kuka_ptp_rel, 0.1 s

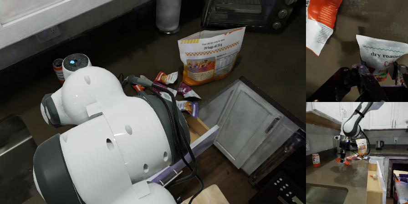R joints -11 12 11 -131 3 155 -42, 583 -2 80, 20 3 -98, -63 77 -10, 38. Camera 1 7 911, 50 -25 -83, -46 -89 0

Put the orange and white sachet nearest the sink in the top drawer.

PTP_REL {A1 -0.01, A2 0.07, A3 -0.02, A4 0.05, A5 -0.03, A6 -0.02, A7 -0.02}
GRIP(0.0)
